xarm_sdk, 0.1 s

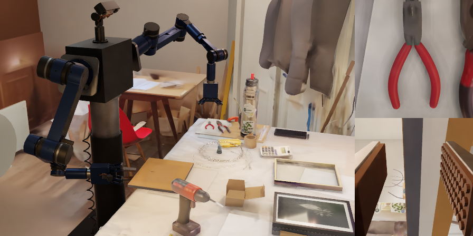R 205 -231 6, 94 33 0, 0 0 -100, 32. L 352 463 71, 0 0 -100, 97 26 0, 75. Camera 935 -1677 852, -32 88 -34, 94 34 0
right.set_servo_cartesian([204.9, -230.6, 5.8, -90.1, -0.2, -70.6])
right.set_gripper_position(361)
left.set_servo_cartesian([352.5, 463.0, 71.0, 179.9, -0.2, 105.1])
left.set_gripper_position(840)

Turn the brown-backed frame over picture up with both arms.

right.set_servo_cartesian([216.5, -226.7, 5.7, -89.9, 0.0, -70.6])
right.set_gripper_position(352)
left.set_servo_cartesian([352.6, 463.0, 71.0, 179.9, -0.2, 105.1])
left.set_gripper_position(849)
